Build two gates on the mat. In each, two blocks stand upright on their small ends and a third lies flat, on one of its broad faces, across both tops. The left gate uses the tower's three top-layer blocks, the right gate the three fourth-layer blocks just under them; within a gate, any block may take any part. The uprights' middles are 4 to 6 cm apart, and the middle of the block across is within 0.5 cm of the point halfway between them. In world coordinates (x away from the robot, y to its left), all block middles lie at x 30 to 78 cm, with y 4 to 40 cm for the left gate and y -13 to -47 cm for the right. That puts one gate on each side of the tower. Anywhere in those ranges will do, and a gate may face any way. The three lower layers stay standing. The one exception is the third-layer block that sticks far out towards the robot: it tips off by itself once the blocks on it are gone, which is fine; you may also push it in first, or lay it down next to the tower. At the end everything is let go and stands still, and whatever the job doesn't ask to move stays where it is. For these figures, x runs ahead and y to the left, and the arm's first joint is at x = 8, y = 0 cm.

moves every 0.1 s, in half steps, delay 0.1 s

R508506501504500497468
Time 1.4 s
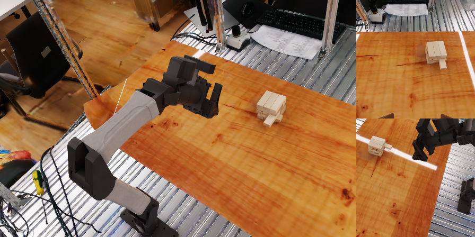C548 R484702428549568554576497435074

R514514500505500495468
R534536498512500490482
R550562493514500487500
R560582493514496487500
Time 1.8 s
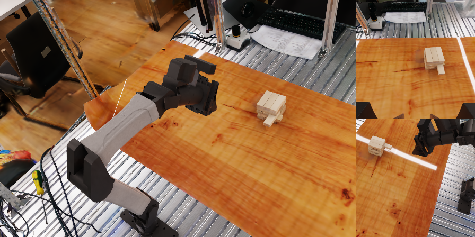C548 R487702428553563557574498433042

R565578503516492485500
R569568512519490482500
R552548517516488485500
R552556517514484487500
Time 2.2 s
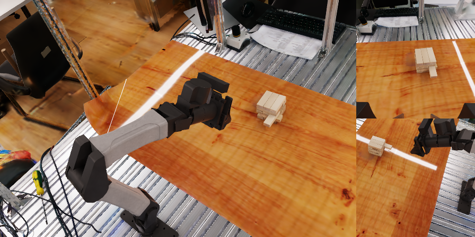C548 R497712425558555560572499431042

R553568515512480488500
R560586508512480490500
R541580505507482495500
R538576509512482490500
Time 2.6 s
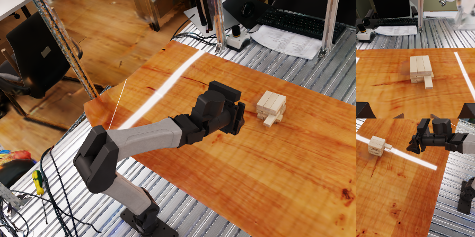C548 R508721426559546567575499434042

R541570513518484485500
R534564510516488485500
R528574511516490487500
R523568516521490482500
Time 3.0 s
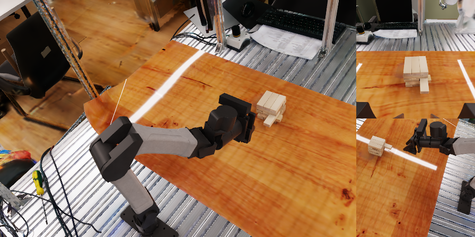C548 R514728427559537572577500437042

R522572522525492479500
R516578522525494483500
R505550517520496488500
R502528514518496489500
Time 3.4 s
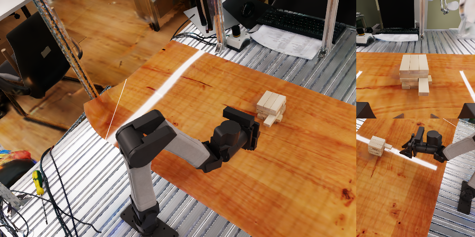C548 R519740430560526576579499439042

R500518512516496487500
R499528514511496494500
R494546513505496503500
R495542517501496508500
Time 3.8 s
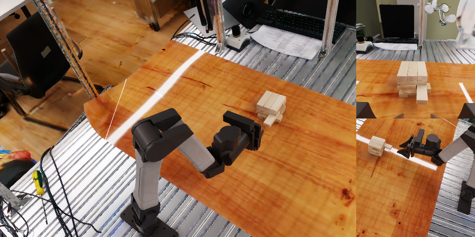C548 R522740432561514578579497438042

R501532518501498506500
R504528520501498506500
R504526522501498506500
R501530518499498508500
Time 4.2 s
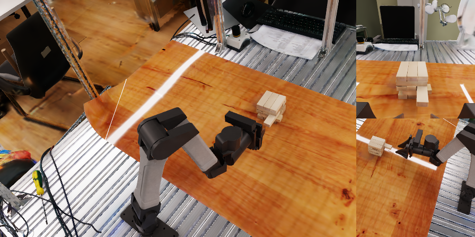C548 R523741435561512578579497439042

R501534516497498509500
R500536514497500509500
R498538513498500511500
R493542507496500511500
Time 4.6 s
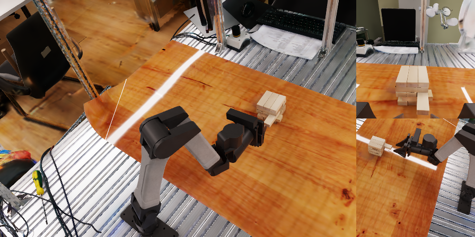C548 R525740437560511579580497440042

R492540503496500511500
R492540501496500511500
R494540501496500511500
R494540501496500511500
R492534501497500509500
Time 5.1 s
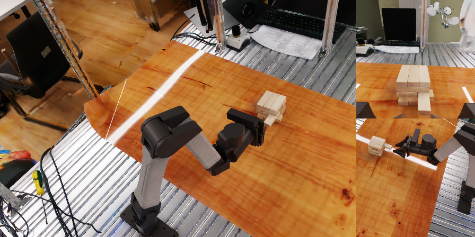C548 R525742438560512579580497440042

R494522501499500506500
R496510501
hold
hold
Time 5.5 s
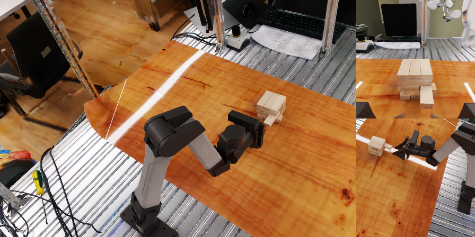C548 R524745438559514579580500440042

hold
R502502512
R503502526
R510502533
R520496533
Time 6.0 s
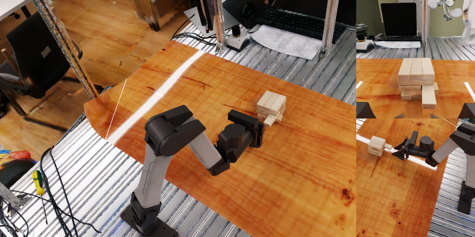C548 R524746440559515579580500440042

R527496528
R527502526
R523508524497502505500
R519514525495500507500
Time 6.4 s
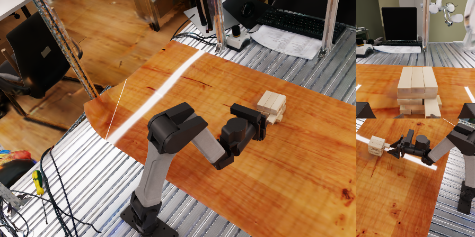C548 R528743446560511580580498440042

R513516518495500507500
R511516514495500507500
R494512501495502507500
R482506491495502507500
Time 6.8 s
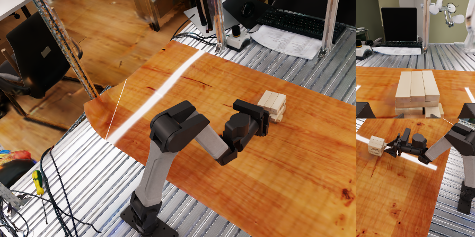C548 R530743449560511580580498440042

R462488480497502505500
R444470473
R441442476
R449418485503502495500
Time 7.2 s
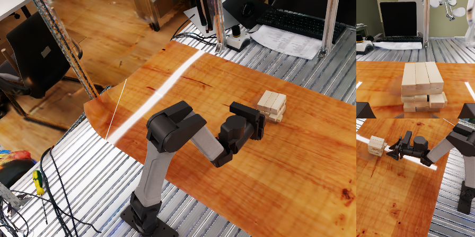C548 R524744446559515579580500440042

R473438497505502495500
R488478500
R501508504497502505500
R508512509497502505500
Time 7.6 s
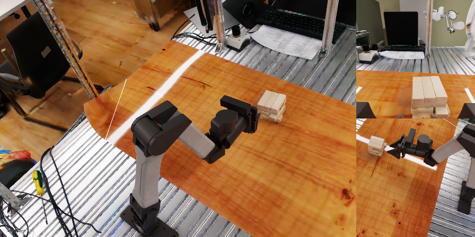C548 R521735447560510579580498439042

R510512512
R513512514
R511510514
R510510512
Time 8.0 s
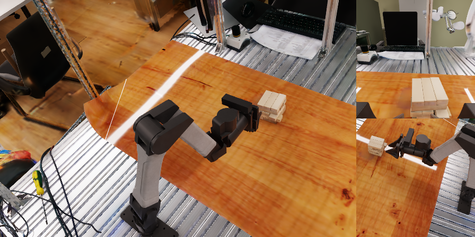C548 R523735449561509579579498439042

R508510513
R508512509497500505500
R505514505
R502514502
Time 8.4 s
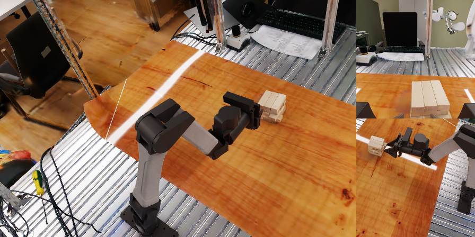C548 R524735451561509579579498439042

R500510502
R500508502
R500508502
R500506502
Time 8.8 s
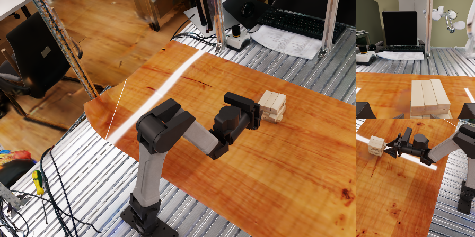C548 R524736451561510579579499439042

R500506500
R500506500
hold
hold
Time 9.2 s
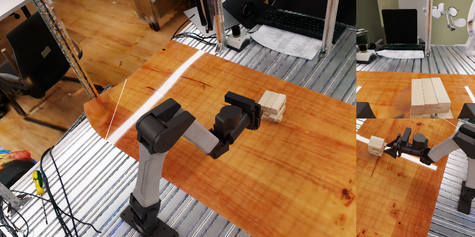C548 R524737451560512579579499439042

hold
hold
R510500512504494497500
R520500521504490497500
R520498523504490497500
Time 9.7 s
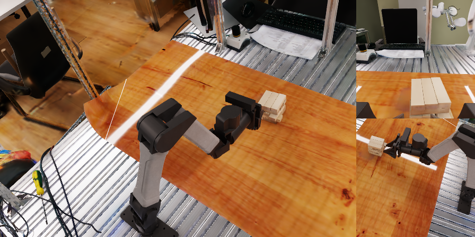C548 R525737452560512579579499439042

R514492522506490497500
R506492521504492497500
R505496519504492497500
R505500515504494497500
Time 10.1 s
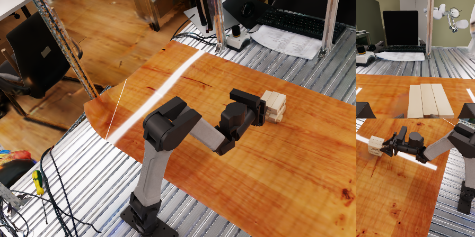C548 R529737455559510580580499440042

R505500515504494499500
R503496518504494497500
R504492520504494497500
R501490516504494497500
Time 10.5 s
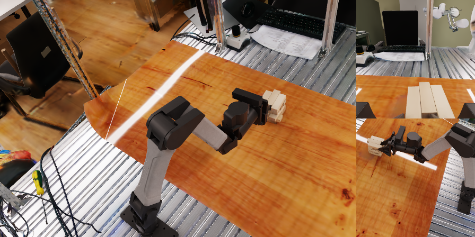C548 R531738457559509580580499440042

R498494511504494497500
R495498505
R493500505
R493496505
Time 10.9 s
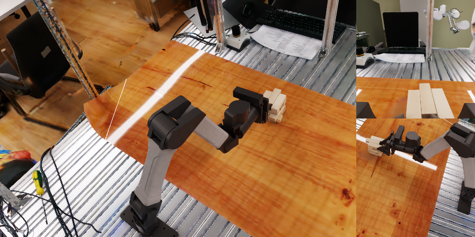C548 R532738458559508580580500441042

R495494505
R495494505
R494494503
R496494503
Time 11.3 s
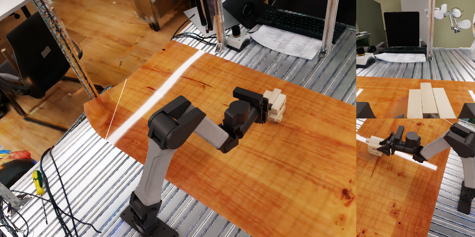C548 R531738459558508581581500442042

R498494500
R500496500
hold
hold
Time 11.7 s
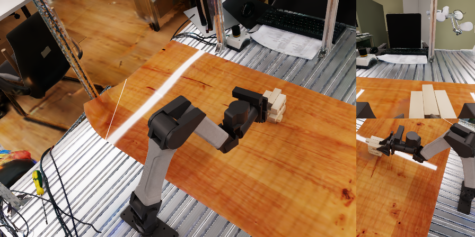C548 R531737459557507582582499443042

hold
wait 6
R500502498498500500494
R500502498498500500494
R500504498498500500488
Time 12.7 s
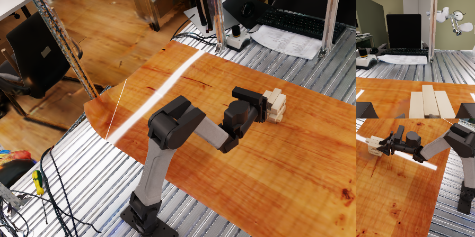C548 R531737459557507582582499443036

R500502498498500500488
R500502498498500500488
R500502498498500502490
R500502498498500500494
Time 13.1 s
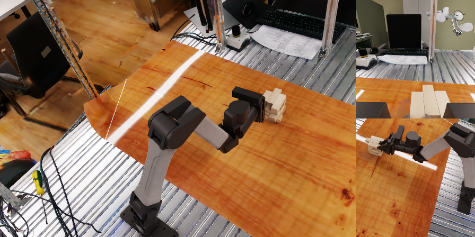C548 R531737459557507582582499443022

R500502498498500500492
R498502500498500502494
R498502500498500502494
R500494498498500502504
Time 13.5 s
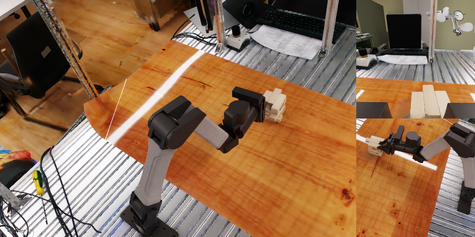C548 R531737459557507582582499443021

R500486498
R492466499495500505500
R484446501489500508500
R464434494478502516500
R448426493469500518500
R431434488465500518500
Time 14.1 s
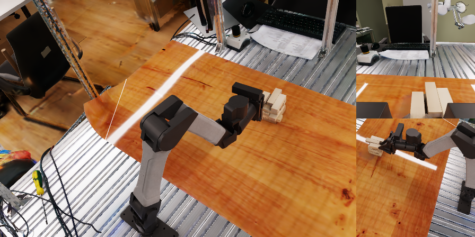C548 R526733458554520582583502444021

R423452477461502519500
R440478472464506517500
R438500462463506519500
R435504457463506519500
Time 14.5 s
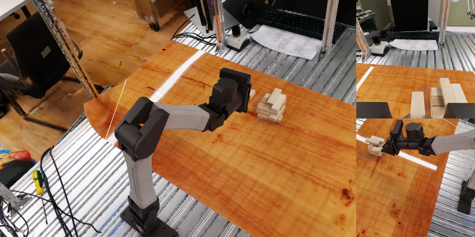C548 R515727457550536579584502446021

R433494455466506514500
R429478458468504512500
R427474456470504512500
R433476457469504510500
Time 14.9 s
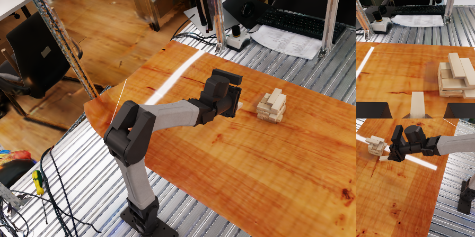C548 R503731451544555571584503445021

R431478457470506512500
R429476456468506512500
R433474457472506511500
R431474455472508513500
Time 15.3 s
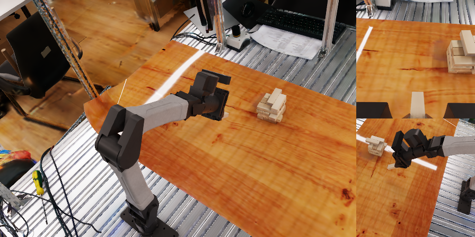C548 R490732446537571560585501447021

R429474454470508513500
R431474457472508513500
R429474456472508513500
R427474454472508513500
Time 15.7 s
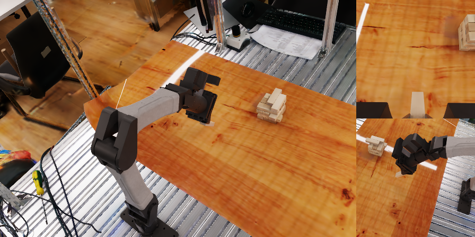C548 R478732441528584547585501447021

R431474455474510513500
R429474456474508513500
R429478456474510513500
R434480459475508510500
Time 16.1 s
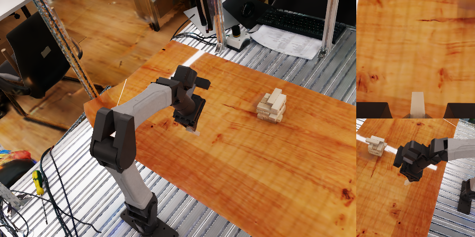C548 R465733435519593532585501447021

R434490461470508513500
R439498464468508514500
R455500474473508511500
R466516478470508513500
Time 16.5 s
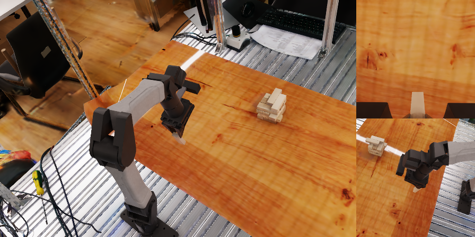C548 R454732429510598518585501447021

R474520480470508515500
R480520489474506515500
R485518497480504512500
R488512502487502508500
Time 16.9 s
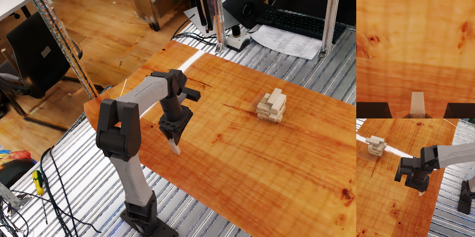C548 R450737425502600501583498445021

R494510509493502507500
R494510511495502505500
R497506515
R499506514
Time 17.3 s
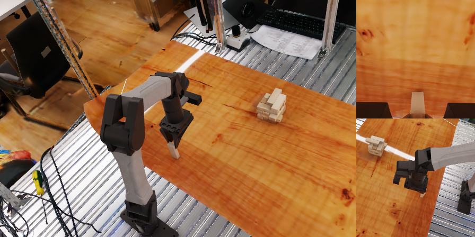C548 R449740424499600494583498445021

R499508514
R499508516
R499508514
R498506513
R498506513
R498506513
R498506513
R498504513
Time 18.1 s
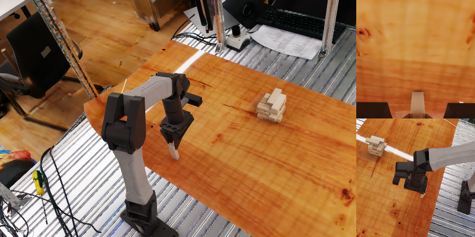C548 R449741424498600492583498444021

R498504513
R500502510
R502502510
R502502510
R502502510
R502502510
R501502508
R501502508
R501502508
R501502508
R501502508
R501502508
R503502508
R503502508
R503502506
R503500506
R503500506502500500522
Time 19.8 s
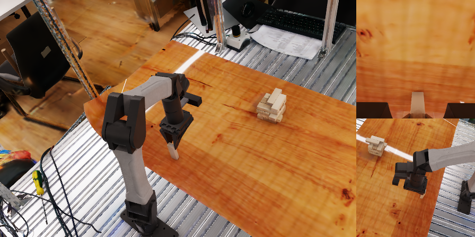C548 R449741425498600493583498444021

R503502506502500500522
R500500502500500500515
R496490480492500503500
R493486473491498504500
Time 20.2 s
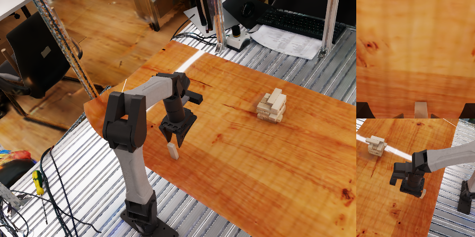C548 R450743429499600499583500444043

R493488473489498504500
R495488472488498502500
R496474476490498502500
R496462480494500501500
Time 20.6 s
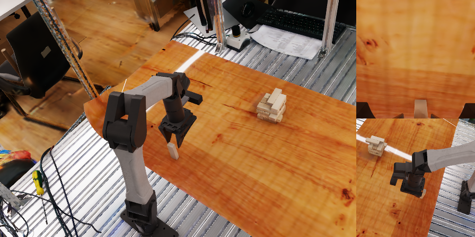C548 R449742428498600497583500444043

R500434488500500498500
R500410490505500495500
R511406494518498487500
R521410492527498479500
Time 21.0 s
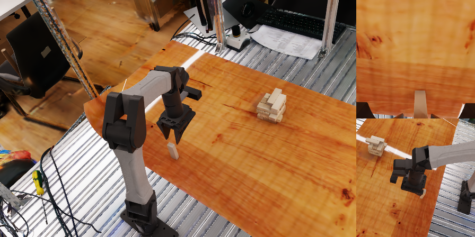C548 R449734428498600497583500444043

R543440492534500474500
R564468497535500469500
R590496502537500467500
R607510507534500465500
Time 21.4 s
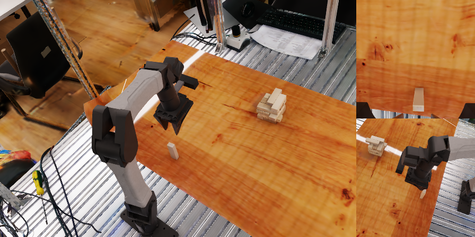C548 R453724428506599514583503444043

R600510515531498468500
R602504523532494466500
R604500524536494465500
R597498519533494468500
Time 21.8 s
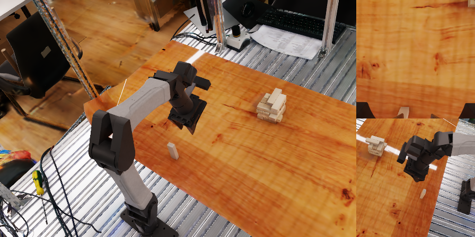C548 R468727429519594529582502442043

R599496521535496467500
R598494525537494467500
R587494523536494471500
R592490524537494469500
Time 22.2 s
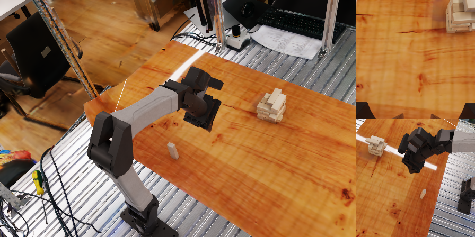C548 R480729430529587540581500441043

R594488526539492467500
R588488525537492469500
R590488525537492469500
R594488526539492467500
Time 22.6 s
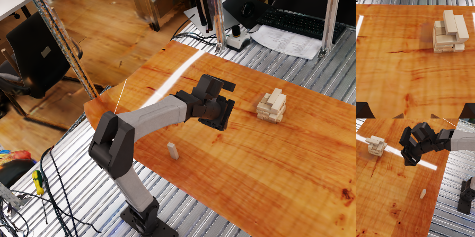C548 R493729433538576553581501441043

R587494523533494470500
R589504521532494472500
R589510523532494472500
R582512518530494474500
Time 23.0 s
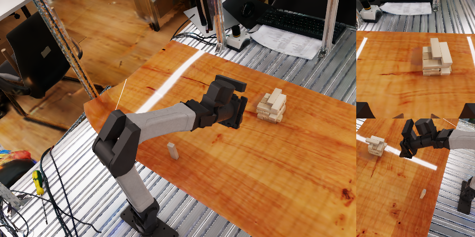C548 R506727436546560565581501442043

R584510517532496472500
R589504519533496470500
R580502516532496472500
R573500513534496472500
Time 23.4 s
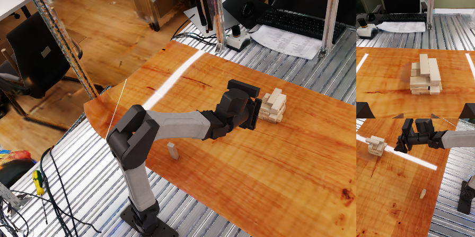C548 R519730439551545573581501442043

R563498511534496472500
R555498511532498474500
R544500508534500476500
R534498506534500476500
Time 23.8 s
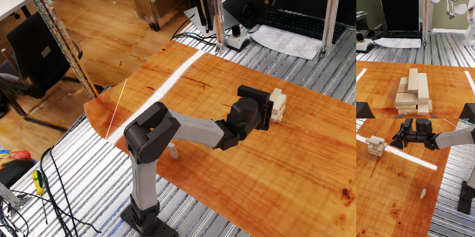C548 R530730441555528579582499443043

R525498502529500479500
R514496500523500484500
R508492497520500486500
R506498499514500489500
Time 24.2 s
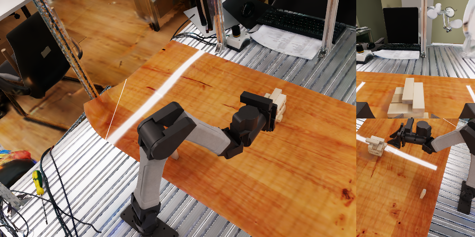C548 R534731443556513582582499443043

R506512499507502495500
R506524499
R504522497
R506518499
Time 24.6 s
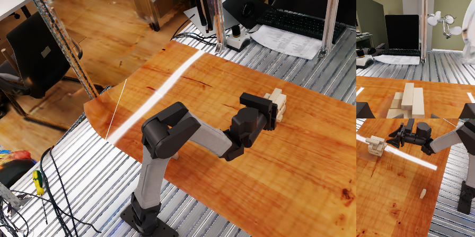C548 R535731444556508582583499444043

R509512503
R510510500
R510506498
R509500496
